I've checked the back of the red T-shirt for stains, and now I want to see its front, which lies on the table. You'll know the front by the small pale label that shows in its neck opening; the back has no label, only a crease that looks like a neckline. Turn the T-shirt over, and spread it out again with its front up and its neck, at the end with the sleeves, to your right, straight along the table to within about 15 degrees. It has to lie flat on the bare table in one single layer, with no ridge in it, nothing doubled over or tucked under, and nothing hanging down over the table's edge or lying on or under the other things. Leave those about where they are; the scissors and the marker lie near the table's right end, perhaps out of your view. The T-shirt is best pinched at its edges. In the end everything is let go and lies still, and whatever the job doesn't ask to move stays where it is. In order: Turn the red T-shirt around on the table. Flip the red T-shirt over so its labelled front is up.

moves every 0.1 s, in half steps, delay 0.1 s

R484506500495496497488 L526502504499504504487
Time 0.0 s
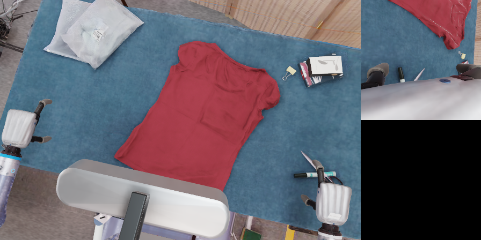C577 R592727255472579555513447584104e592661175 L393732303551581531514457589105e361659231

R467512501492492492488 L551506507496508511487
R457516502489490490482 L568506509494512512483
R457516502488490491488 L566504511496512509490
R457518502488488491483 L569506513496514511484
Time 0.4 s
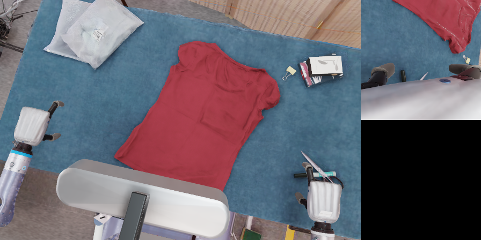C577 R586730255475583549506451587084e592660176 L402734304545585526522461589085e362658235

R457518502489488490489 L572508510497514513489
R455520500489488488483 L576510509497514513484
R451520501489486488488 L578512511496514511489
R451522501489486488484 L578512511496514511484
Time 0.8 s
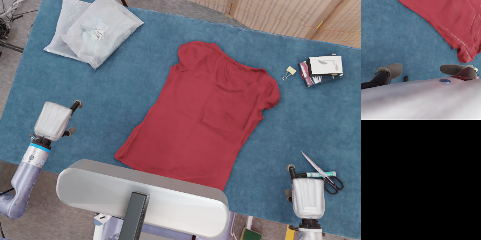C577 R576734255479590539494459591056e593659178 L417736307537591520536466587059e365659242

R453522501491486488489 L578514511497514513489
R469514501494492493500 L553508506497510507500
R467516501494492493490 L555508506499510506491
R461522501493488487489 L561514508501512512490
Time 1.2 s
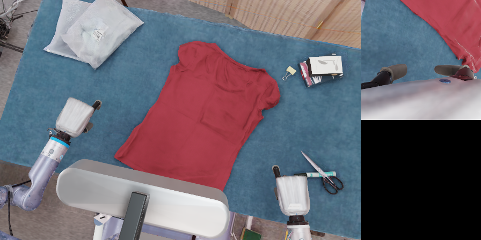C577 R570737256484593533484464592038e593659180 L427739309530594517545471585043e370661248

R463518500494490491500 L560510502497512507495
R465518500494490491491 L559512505497510507490
R461522501493488489490 L564516510501512512490
R463520500494490491500 L563512504500512508500
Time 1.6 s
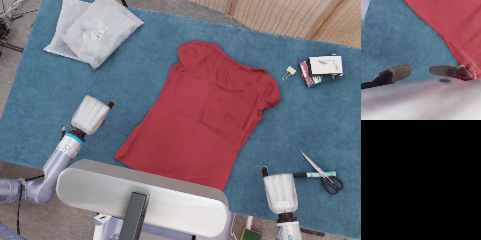C577 R562741256490596528474471592022e593661183 L440742310524596514554475581027e375663254

R466518502496490491493 L559514505500512510492
R461522501495488489492 L566518509503514514491
R463522500494490491500 L565514507502514510500
R465522500496490491500 L563516506502512510494
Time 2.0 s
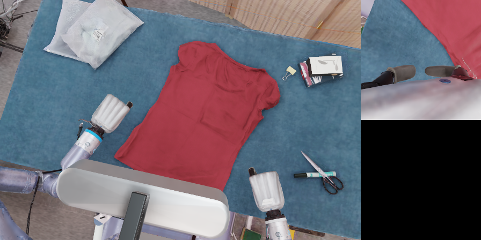C577 R556745256495597524465476591014e592664185 L451745311517598514563479575018e383666261

R463522500495488489500 L566520509503514514493
R463522500496488491500 L567518507502514510500
R465520500496490491494 L565518507503514512500
R463524500497488488494 L568522509503516514500
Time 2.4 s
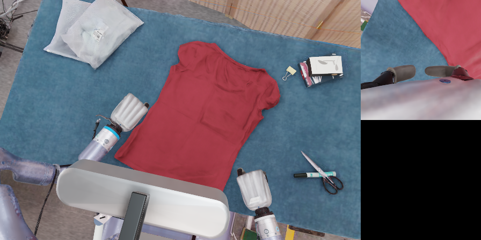C577 R550749256502598522457481588009e592667188 L462749313508599515571484569010e392669266

R463522500498488490500 L571520506503516512500
R465522500497490488496 L571520506505516511492
R467524499497490488500 L574522508507516513492
R461524501498488490500 L574522508507516513500
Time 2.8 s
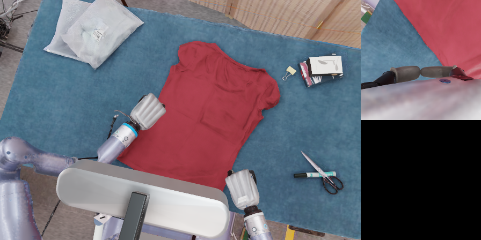C577 R544753256509597521449486585000e590671190 L474752315502598517578488561000e402671270

R465524500498488490500 L573524506505518513500
R465524500498488490500 L573526506507518513500
R467524499497488488500 L575526505507518513500
R465526500499488488500 L570530502507518513500
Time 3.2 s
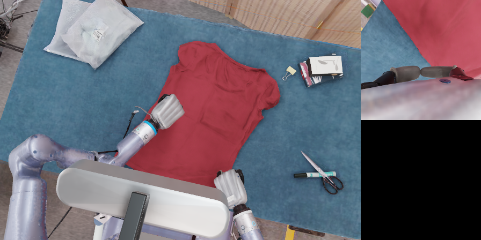C577 R537758257516596521441493580000e588677193 L490758317494597523586493550000e416674272

R467526499500488490500 L563528504507516511500
R471524499498490492500 L552524502506512509500
R479516499499494494500 L537516500504508507500
R482514500501494496500 L529514500503508505500
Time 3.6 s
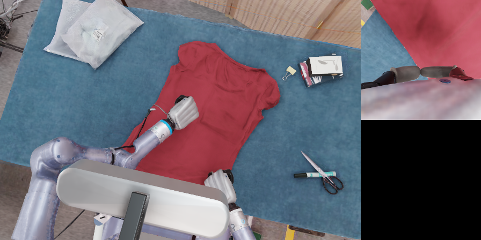C577 R531762257521595522435497576000e586681196 L500762318490596528590497543000e426677271

R484512500501494496500 L525514502503508505500
R485512499501494496500 L525512500503506503500
R487510499499496496500 L520510497502506501500
R490508500 L516508498502504501500
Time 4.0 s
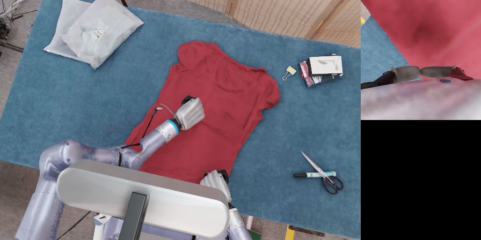C577 R529764257523595523433498574000e584683197 L503764319489595530592499539000e429678270

R488508501500496498500 L515508501503504503500
R490508500 L516508500
R492506500501496498500 L515508501501504504500
R492504500 L512506499
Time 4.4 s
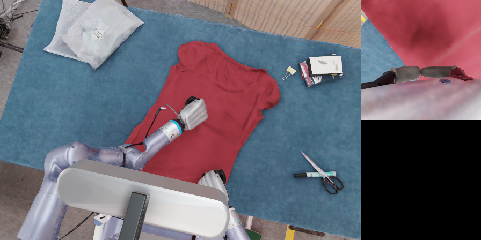C577 R528766257524594523432500573000e584685197 L506766319488594531593500537000e432680269

R494502499 L508502498
R496502499 L503500497
hold
hold
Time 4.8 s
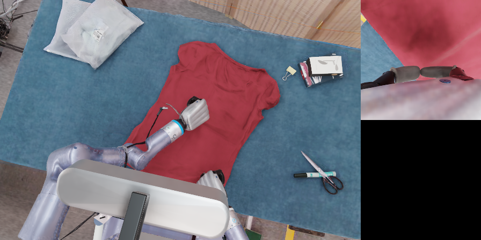C577 R527766257524594524431500572000e583686197 L507766319487594532593500536000e433680269

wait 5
R498504500500498498500 L502504500502502500500
R498508500 L502510500
R498512500 L500514500
R498512500 L498514500
R498510500 L498514499
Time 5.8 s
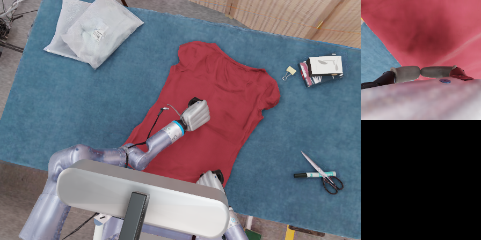C577 R527768257525594524430500572000e582686198 L508768319488594533594500535000e434682268

R500510500 L498514499
R500512498 L498514500
R500512498 L498514500
R500512500 L496514501
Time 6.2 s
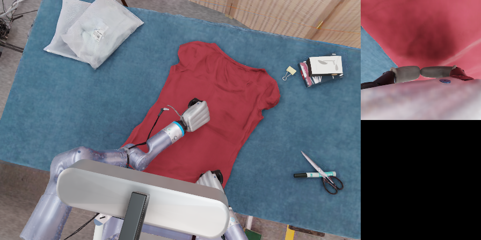C577 R526771257525594524430500571000e581688198 L508770319488594533594500535000e434684267

R502512500 L498514500
R500510498 L498514500
R500510498 L498514499
R500512500 L496516499
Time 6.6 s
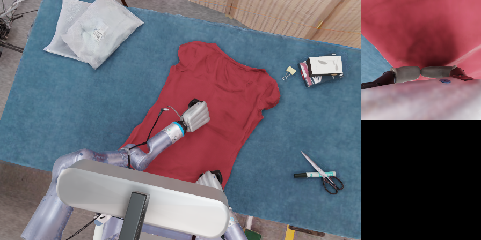C577 R526772257525594524430500571000e581689198 L508772319488594533594500535000e435685265

R501514498 L496514501
R500500500 L500500500
R500500500500500500500 L500500500
hold
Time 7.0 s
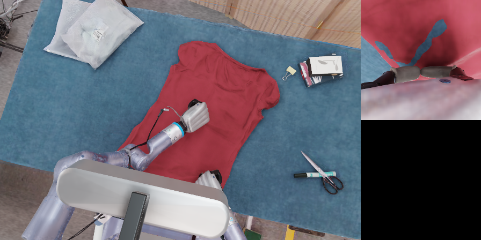C577 R526773257525594525430500571000e580690198 L508773319488594533594500535000e435687265

hold
hold
hold
R504502501 L498502500
R504502501 L496502501
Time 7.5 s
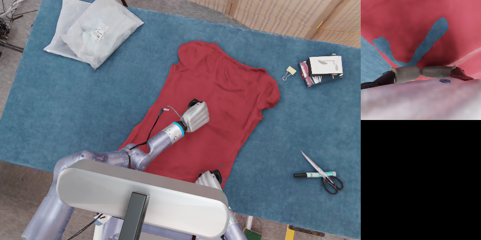C577 R526773257525594525430499571000e580690198 L508773319488594533594500535000e435686265

R510502506 L487502499
R514502509 L480506501
R522502513500502498500 L471510500
R526502516500504498500 L465508498
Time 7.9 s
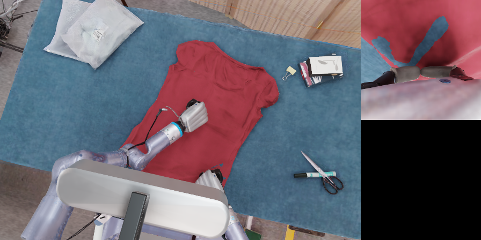C577 R527773259524594525430499571000e580689199 L506773319489594533594499535000e433686265

R532502523 L458510495
R540502530500506498500 L457508493
R545500535500506498500 L461508491
R543500535 L464508488
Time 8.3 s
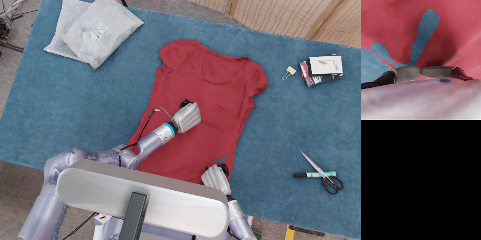C577 R533773263525594524432499573000e581687201 L500773319489594533594499535000e429686266

R548500540500504498500 L470508486
R549500542 L474508485
R548500546500504498500 L480508484
R546498549499504496500 L484508483
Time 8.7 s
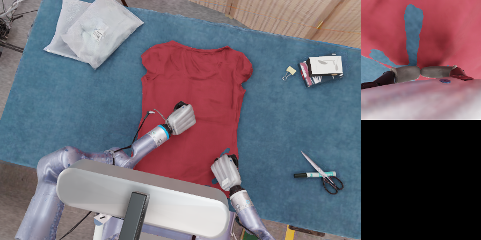C577 R542773272525594523434499575000e582683205 L495773317489593534594499535000e425685267

R545498551 L486508483
R546502555500504498500 L490508482
R542502556 L494508481
R537500555500504498500 L495510481
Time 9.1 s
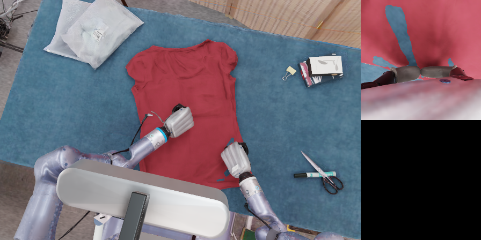C577 R550773281526594522436500577000e581681209 L494773315488593534594499535000e424685267

R535502553 L498510476
R533502554500504500500 L501510471
R530500549 L504510464
R525500546500502498500 L505510462
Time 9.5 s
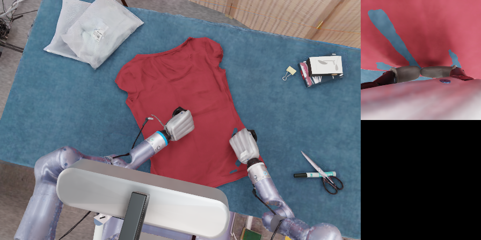C577 R558773292527594521439499579000e579680214 L495773312488593534593499535000e424686267

R521502544500502498500 L508512455
R514502542500504500500 L511512450
R509502539 L512512446
R504502536498502500500 L513512442494500499500
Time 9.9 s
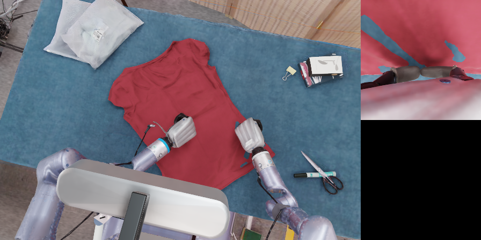C577 R563773301528594521441500581000e576681219 L496773306488593535593499536000e425687266

R501502531498502499500 L515512439494500499500
R498504525 L515512441494500499500
R494504518500502502500 L513512450494502499500
R493504512 L510512457494502499500
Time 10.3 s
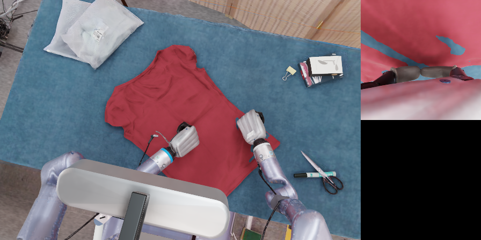C577 R564774308529594520443500582000e573682222 L499773297488593535593498537000e426690264

R492504508 L507512461494502501500
R489504507 L506512464494502501500
R491506504 L506510466494502501500
R490506502 L505510470494502501500
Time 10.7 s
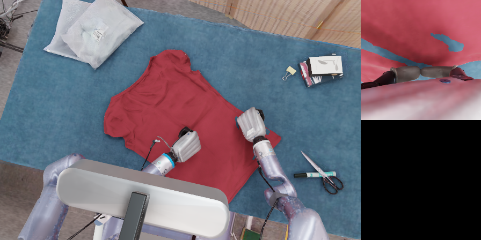C577 R564774310528594520444499583000e571683223 L500773294488593535593498537000e427691263

R492506502498500500500 L506510472494502501500
R492506502 L506510472
R490506502 L507510470
R492506500 L506510472
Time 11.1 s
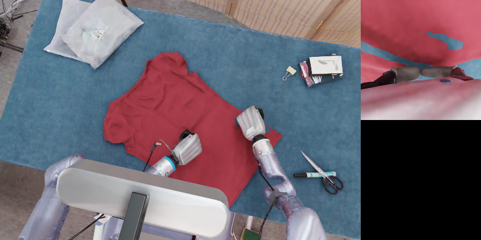C577 R564774310529594520444500583000e571683223 L501773292488593535593499537000e428692263

R491506498 L505510478e512498499
R491506496 L502510481e511496502
R491506496 L502508483
R491506496 L500508484
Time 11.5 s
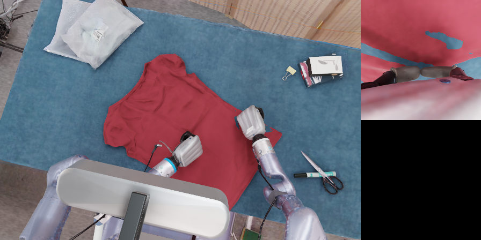C577 R564774311529594520444500583000e571683223 L501774291488593534593499537000e430692262

R500500500500500500500 L500500500500500500500
hold
hold
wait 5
R499480496500498500500 L492470500498500500500
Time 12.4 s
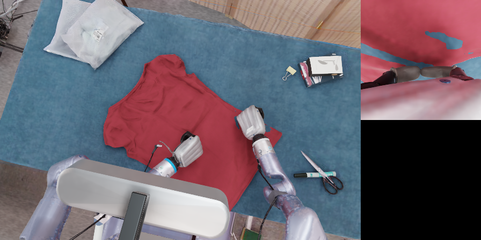C577 R564774311529594520444500583000e572682223 L501774290488593534593499537000e429690264

R498462492498494500500 L484440500494502501500
R506454490500494502514 L472424511496500499514
R512458491502496500506 L461428519497498497507
R507468486502496500500 L460440515
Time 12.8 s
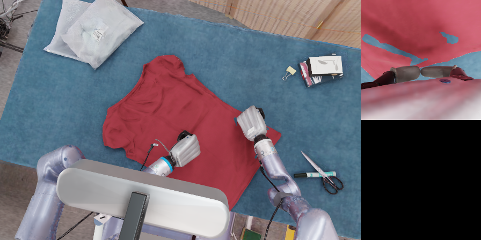C577 R563768309527594520441500581002e575677223 L498764289488595530594501535002e425683268

R509472475502496500506 L453446517499496496509
R507472468502494500508 L446448517499494494510
R506476464502494500500 L442450517499494494506
R508476463502494500514 L440454516499494496517
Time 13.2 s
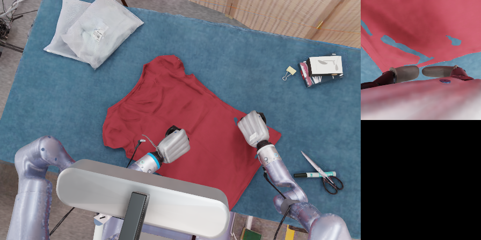C577 R563763303526594521438500578004e580671220 L489754291491596528593498537007e415674272

R507480461502494500514 L434456515499494496516
R507482461502494500509 L432458516499494494510
R507488478 L456472514501496496505
R507490478502498500516 L454476513501494498517
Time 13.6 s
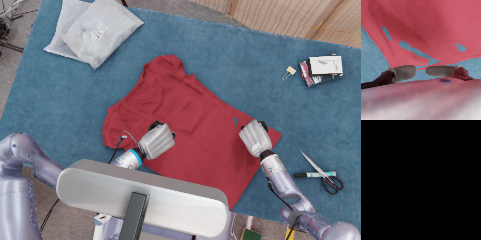C577 R563760295525594523434499575015e584667216 L477746293493596526592496540019e404666272

R503488469502496501516 L443472509499494494517
R504490456502496501510 L427470515499494494511
R506490472 L447478512501496498505
R506492472502496500514 L447480510500496498516
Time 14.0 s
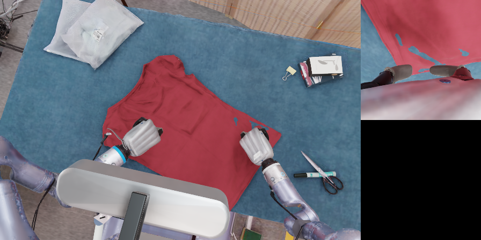C577 R562759288523594524432498573027e586665212 L465742295495597524590494543032e393659268

R504492466502494500514 L441478510499494494515
R505494458502494500509 L422476516501492498510
R503494470502496501505 L445482511500494498505
R505496470502496501515 L445482511500496498516
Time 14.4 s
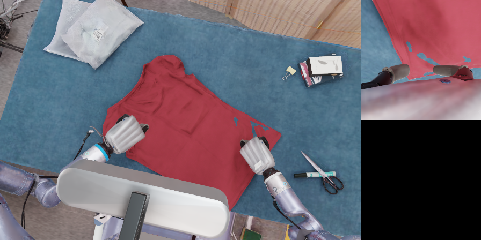C577 R562758281521594526429497570037e588664209 L454738296497598522588492547044e385652264

R506498464502494501515 L437480511499496496515
R507500457502492500509 L419480515501492498509
R506498472502494500500 L444484513502494500505
R506498472502494500513 L445484511501494498515
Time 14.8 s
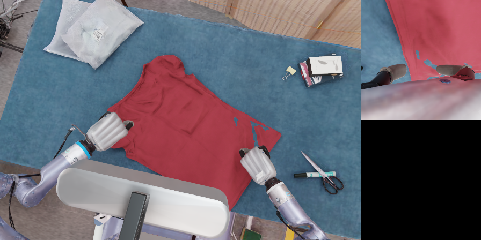C577 R562758275519594528426496567048e589665206 L444736297500598520586490550055e379646259

R504500466502492501513 L437482511501494496515
R505504460502492501508 L419484515501492498510
R504502472 L443486511502496500505
R500504471502494501510 L443486511502496500515
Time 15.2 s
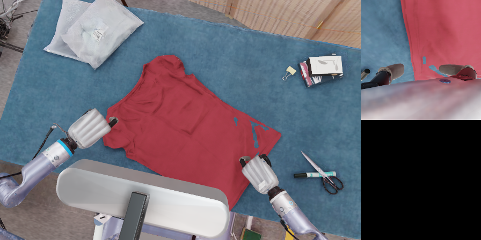C577 R562759267517594530422495563057e589666203 L430734299502598519583488554066e375641254

R501504467502494501510 L437484511501494496515
R501508459500494502507 L419484515501492498509
R502504473 L445488509
R503506477500498500505 L445490509504496499514
